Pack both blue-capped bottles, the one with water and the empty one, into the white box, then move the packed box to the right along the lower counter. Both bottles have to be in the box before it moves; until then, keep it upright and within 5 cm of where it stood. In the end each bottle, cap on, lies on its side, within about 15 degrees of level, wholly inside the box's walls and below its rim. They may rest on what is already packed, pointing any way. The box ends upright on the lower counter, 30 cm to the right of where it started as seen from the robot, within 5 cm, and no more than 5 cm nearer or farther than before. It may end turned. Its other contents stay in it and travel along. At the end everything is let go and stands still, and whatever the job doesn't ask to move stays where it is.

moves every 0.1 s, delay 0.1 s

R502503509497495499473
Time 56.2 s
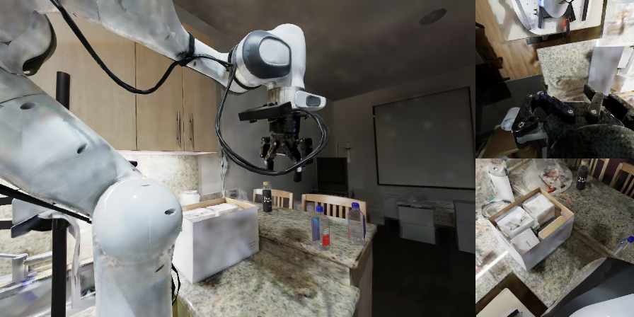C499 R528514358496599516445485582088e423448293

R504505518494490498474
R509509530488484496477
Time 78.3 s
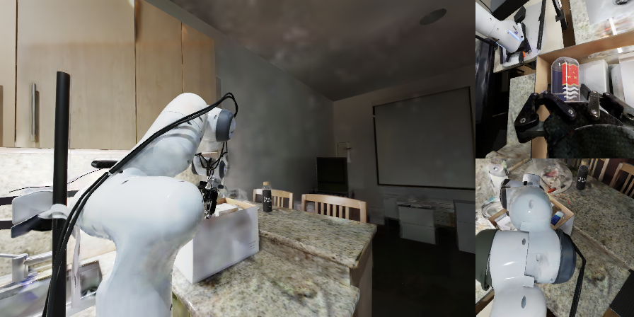C499 R456573447483579440443541571076e471466381

R499502501
R499502500
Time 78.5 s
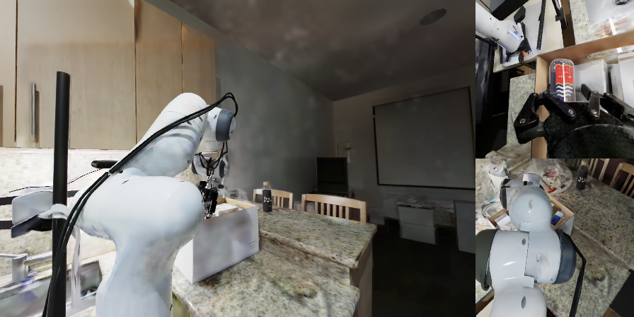C499 R456573447483579441443541571077e471466381

hold
hold
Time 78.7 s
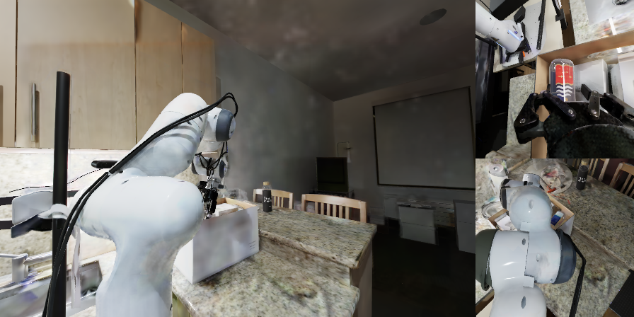C499 R456573447483579441443541571077e471466381

R502491508
R504481516
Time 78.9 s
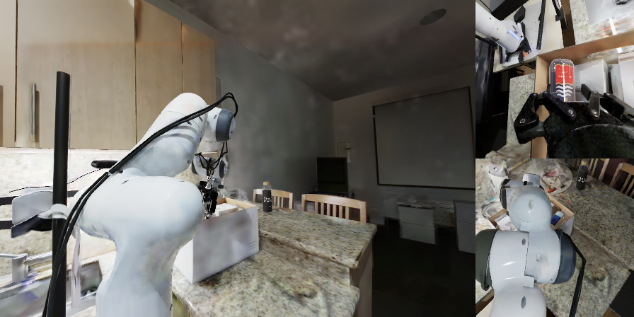C499 R456573448483579441443541571077e471466382

R509466525504499499460
R513460526506498499460
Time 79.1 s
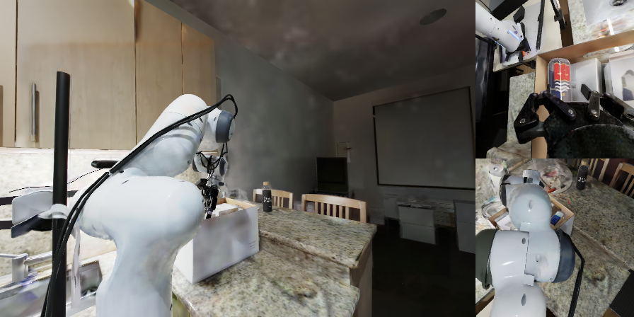C499 R457569452483580442443540572076e471467382

R526462517516497496460
R537468508523496494465
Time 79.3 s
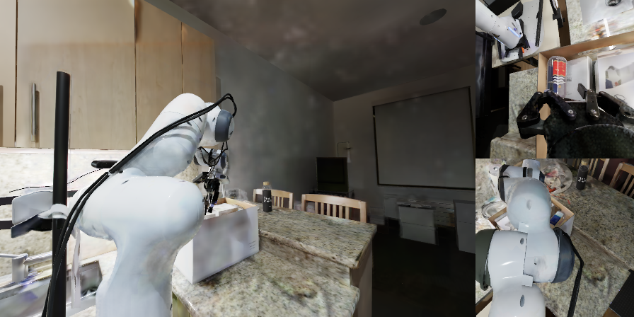C499 R460561458485584448442535574059e470464380

R545478494527495494475
R544486488526495494485
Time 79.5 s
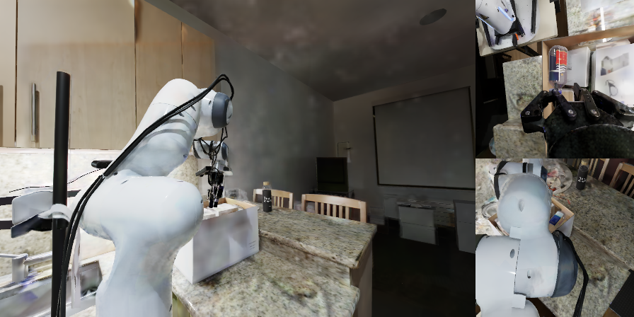C499 R468554460491593465441523577040e469455370

R540498488523496496494
R537503487520497496500
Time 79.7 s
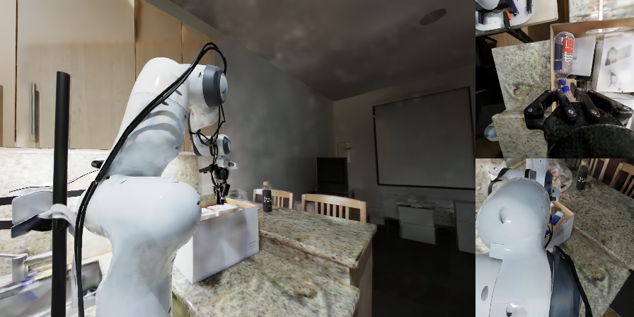C499 R478551459496598483439511578029e466446357

R526509490513498498500
R516513492507499499500
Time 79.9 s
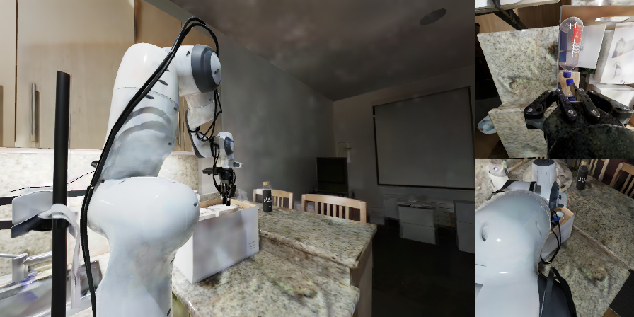C499 R485552456499600496438502578029e464442350

R504509497
R502501499
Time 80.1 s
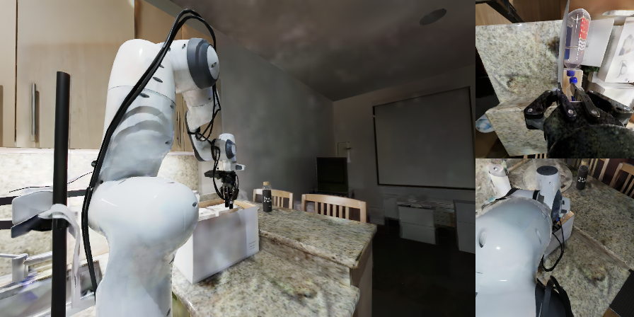C499 R487555455500600500437500578029e463441348

R500498499
R500498499
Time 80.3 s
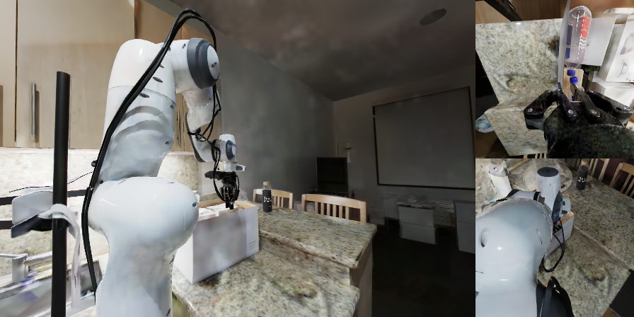C499 R488556455500600501437499578029e463441348

R500499498
hold
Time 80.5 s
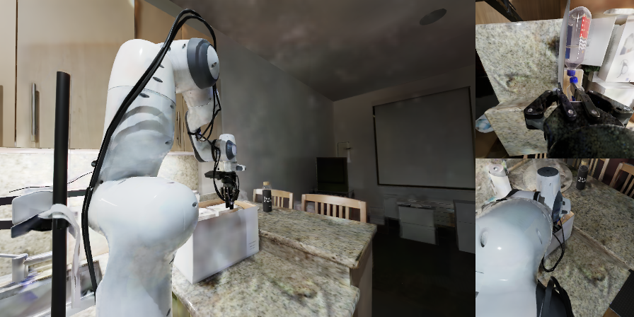C499 R487555455500600500437499578029e463441348

hold
hold
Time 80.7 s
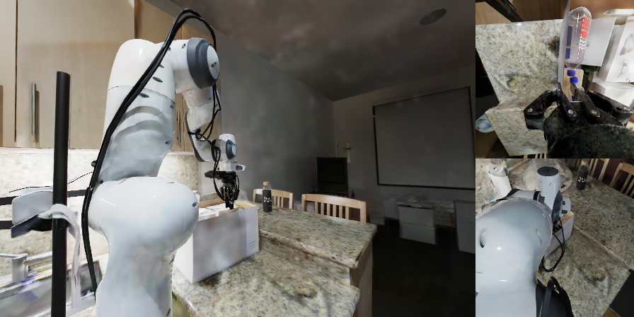C499 R487555455500600500437500578029e463441348

hold
R500508499
R500517499
R501527501
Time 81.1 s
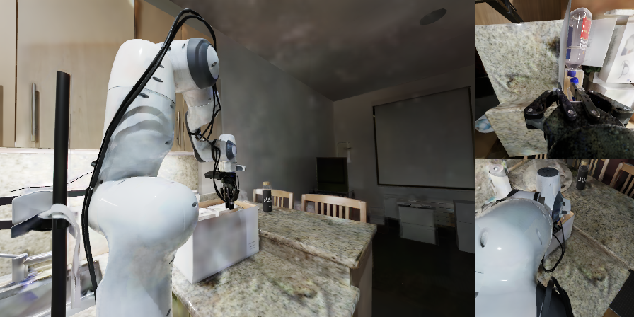C499 R487557454499600500437500578029e464442348

R502530502
R502523502
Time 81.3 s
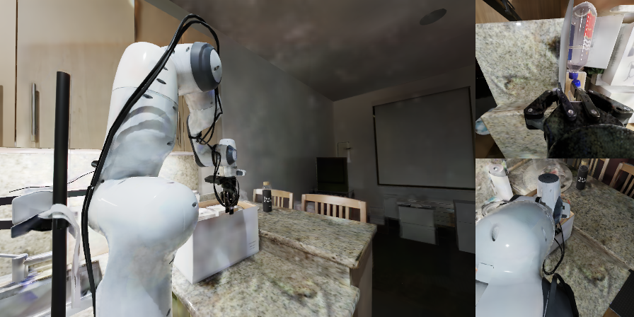C499 R487563454499600500437499578029e465442350

R501516501
R501506501500500499471
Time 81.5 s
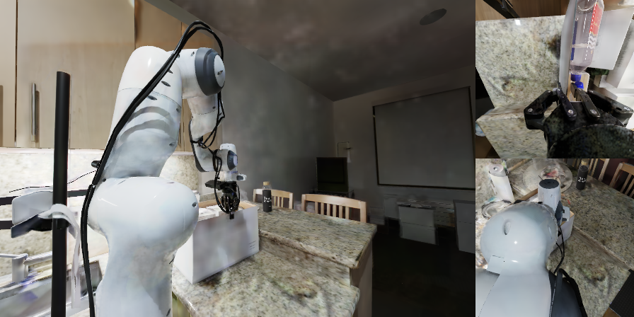C499 R487567454499600500437499578029e466444352

R501503501500500499471
R501500502500500499475
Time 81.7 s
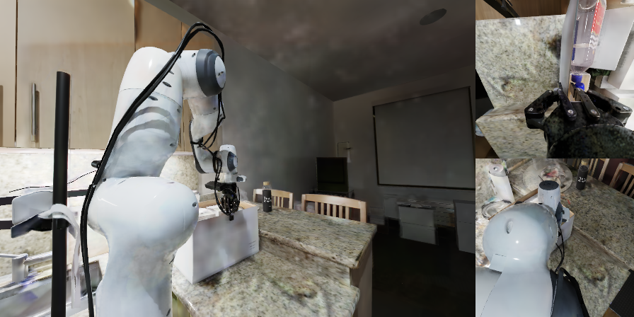C499 R487568454499600500437500578021e467444353

R500501501500500499485
R500501501500500499495
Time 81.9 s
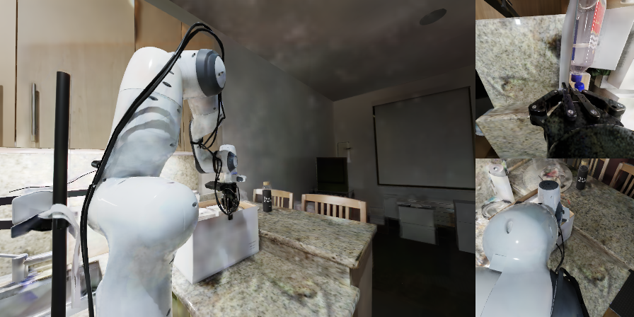C499 R487568454499600500437500578005e467444353

hold
hold
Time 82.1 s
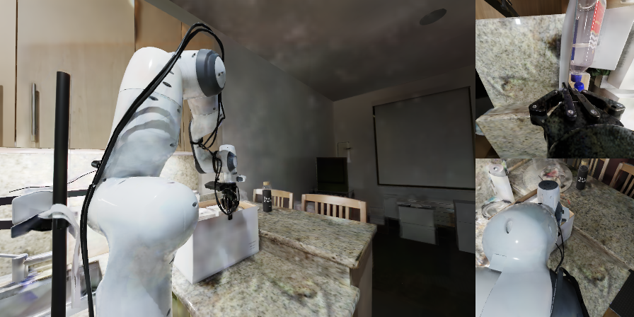C499 R487568455500600500437500578004e467444353

hold
hold
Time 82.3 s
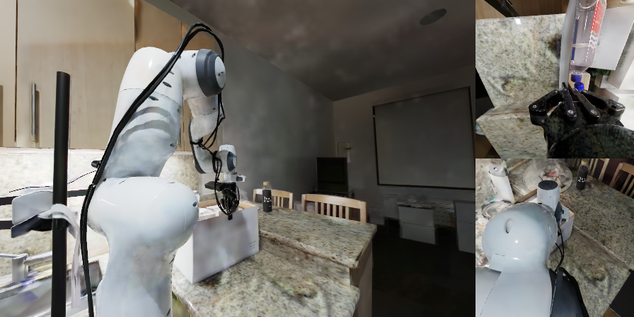C499 R487568455500600500437500578004e467444353

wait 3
R501496500
R501491500
R502486500499500499497
R502481499
R505481496
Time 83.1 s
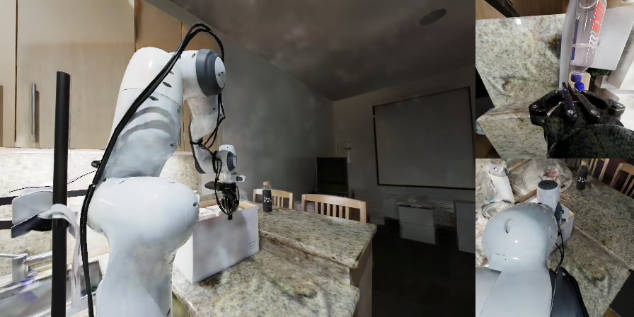C499 R487568454500600499437501578004e466444353

R508481496
R511483494
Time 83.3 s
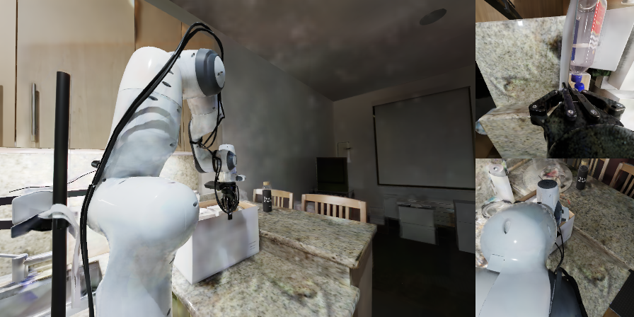C499 R487568453500600498437502578004e466444352

R511484493
R511483493
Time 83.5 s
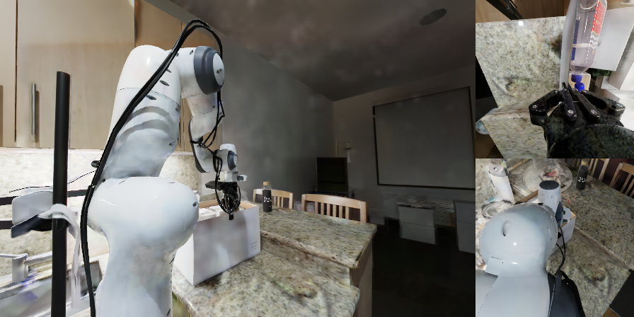C499 R489568451500600498437502578004e466443351

R510483494
R511483494
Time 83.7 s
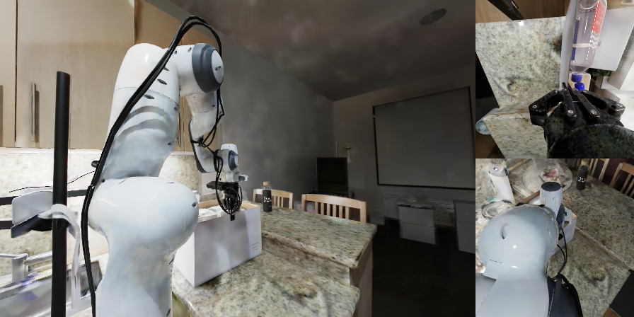C499 R491567449500600498437502578004e466442350

R511484494501499499497
R511483494
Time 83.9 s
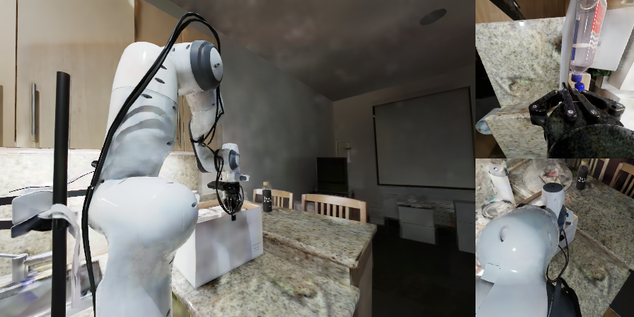C499 R492567447500600498437502577004e465442349

R511483493
R511483493
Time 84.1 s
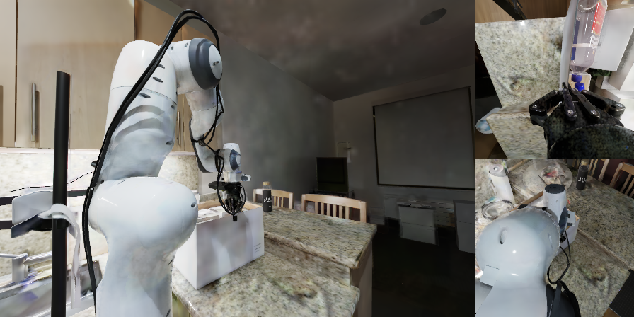C499 R494567446501600497436502577004e465442348

R512484493
R511484494
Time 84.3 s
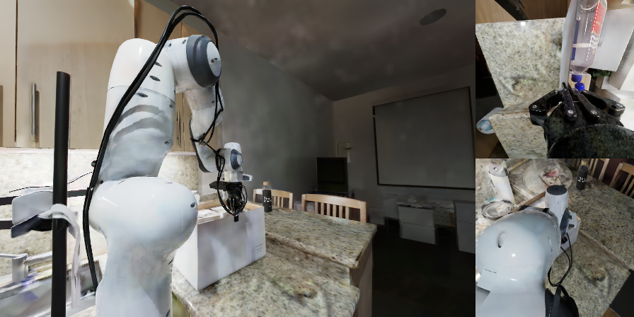C499 R495567444501600497436503577004e465441347

R511484494
R511483494
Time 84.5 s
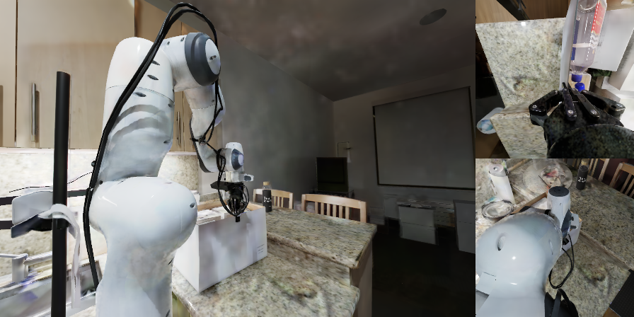C499 R497567442500600497436502577004e464441346

R512483494
R512483494
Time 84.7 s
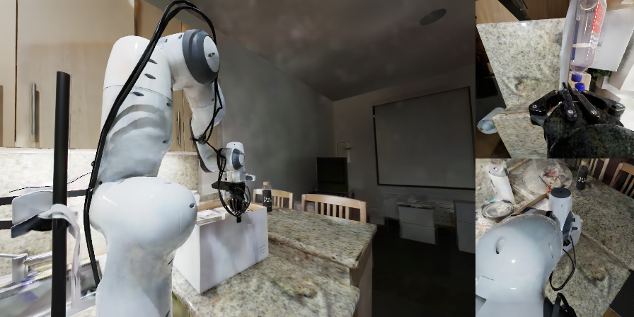C499 R498567440500600497436502577004e464440345

R511484493501499499497
R511484493
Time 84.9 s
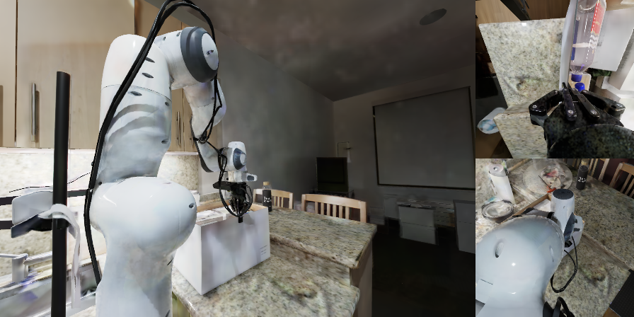C499 R500567438501600497436503577004e464440344

R511484494
R512484494
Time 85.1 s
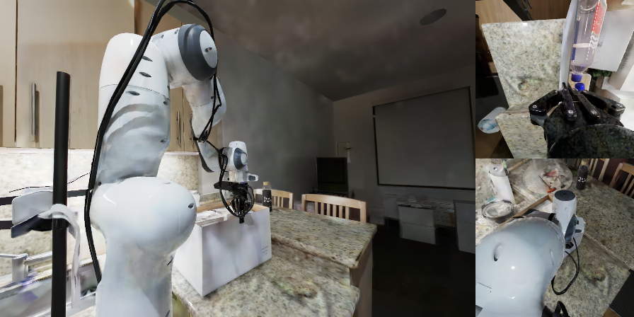C499 R501567436501600497436503577004e463440343

R512484494
R512484493
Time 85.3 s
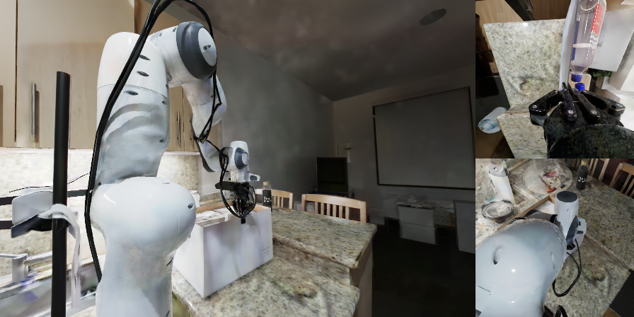C499 R503567434501600497436503577004e463440342

R512484493
R512484494
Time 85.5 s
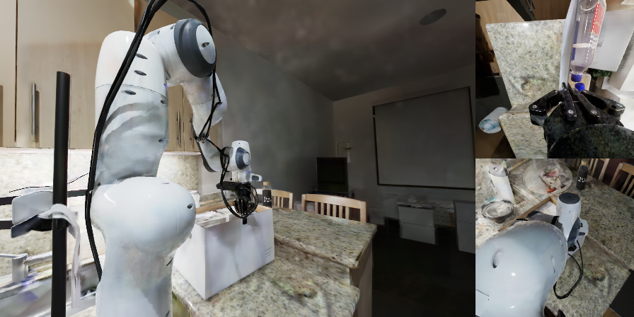C499 R504567432501600497436503577004e463439341

R512484494502499499497
R512484494
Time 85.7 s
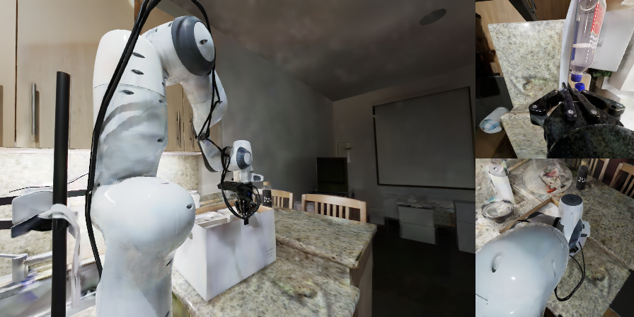C499 R506566431501600497436503576004e462439340

R512484493
R512484494
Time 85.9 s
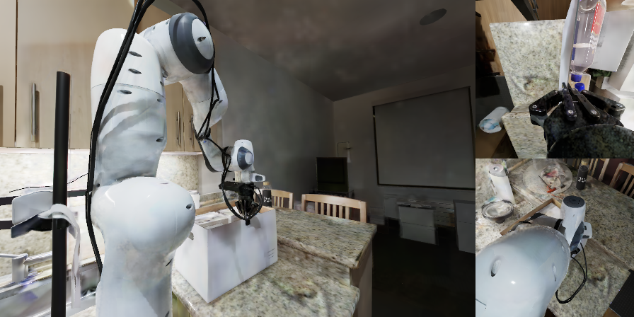C499 R508566429501600497435502576004e462439339

R512484494
R512484494
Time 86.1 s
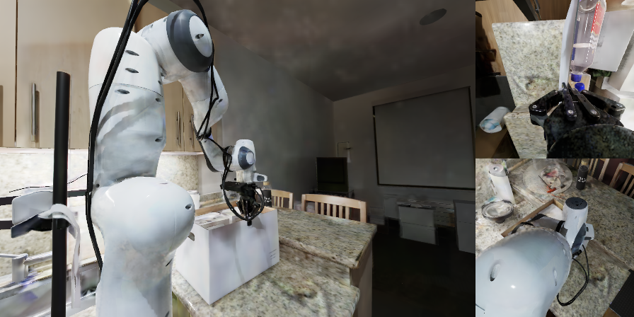C499 R509566427501600497435503576004e462438338

R512484493
R512484494
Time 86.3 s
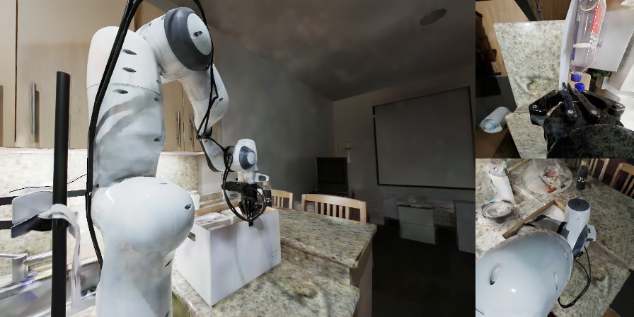C499 R511566425500600497435502576004e462438337

R512484494
R512484494
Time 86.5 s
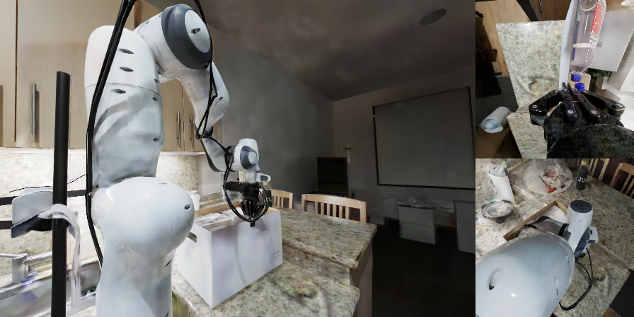C499 R512566423501600497435503576004e461438336

R513484494
R513484494
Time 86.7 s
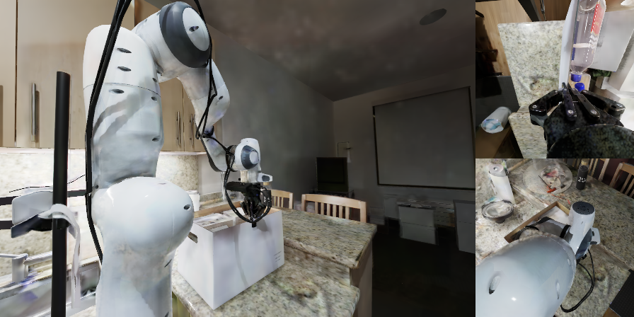C499 R514566421500600497435502576004e461438336

R513484494
R512484493
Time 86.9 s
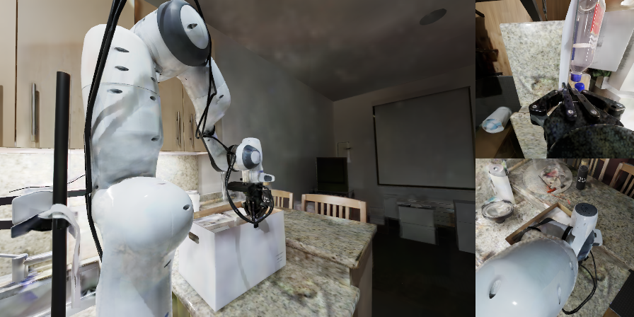C499 R515566419500600497435502576004e461438335

R512484493
R513484493
